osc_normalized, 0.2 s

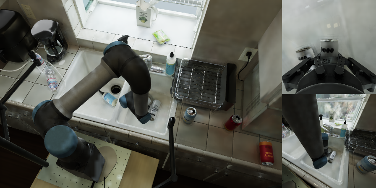R 485 -197 -149, -3 1 -100, 33 95 0, 53. Camera -156 -377 1210, 48 14 -86, 26 -97 0

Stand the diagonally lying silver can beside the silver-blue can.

[0.001, -0.003, 0.213, 0.000, 0.000, 0.000, -0.25]
